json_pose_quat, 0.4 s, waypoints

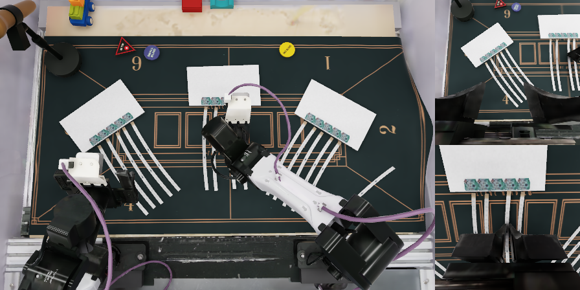R 347 -35 22, 64 -1 -76, -3 -100 -1, 8. L 222 266 151, 79 -1 -62, -1 -100 1, 93. Camera 209 17 813, 12 -1 -99, -1 -100 1
{"right": {"position": [0.347, -0.035, 0.022], "rotation": [0.001, 0.939, -0.018, 0.343], "gripper": 0.008}, "left": {"position": [0.222, 0.266, 0.151], "rotation": [0.006, 0.899, -0.003, 0.438], "gripper": 0.093}}

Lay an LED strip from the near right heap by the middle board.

{"right": {"position": [0.345, -0.036, 0.021], "rotation": [0.005, 0.941, -0.015, 0.339], "gripper": 0.021}}
